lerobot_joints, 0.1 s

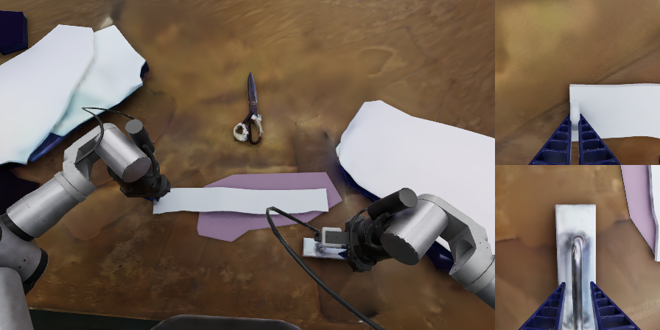R joints -36 -84 38 -120 -87 71 -135, 297 -271 46, 1 26 -97, 100 -3 0, 29. L joints -61 54 -51 -83 73 89 46, 415 236 17, 1 0 -100, 6 -100 0, 9. Camera 165 -38 840, 41 2 -91, 4 -100 0
{"right_j1.pos": -36.2, "right_j2.pos": -84.0, "right_j3.pos": 38.2, "right_j4.pos": -119.7, "right_j5.pos": -87.1, "right_j6.pos": 70.9, "right_j7.pos": -135.1, "right_grip.pos": 28, "left_j1.pos": -61.2, "left_j2.pos": 53.7, "left_j3.pos": -50.6, "left_j4.pos": -83.2, "left_j5.pos": 73.0, "left_j6.pos": 89.1, "left_j7.pos": 46.3, "left_grip.pos": 9}

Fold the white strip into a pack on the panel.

{"right_j1.pos": -40.1, "right_j2.pos": -87.4, "right_j3.pos": 34.7, "right_j4.pos": -120.5, "right_j5.pos": -93.9, "right_j6.pos": 75.3, "right_j7.pos": -134.7, "right_grip.pos": 29, "left_j1.pos": -64.7, "left_j2.pos": 55.7, "left_j3.pos": -48.6, "left_j4.pos": -86.4, "left_j5.pos": 76.3, "left_j6.pos": 94.3, "left_j7.pos": 44.0, "left_grip.pos": 0}
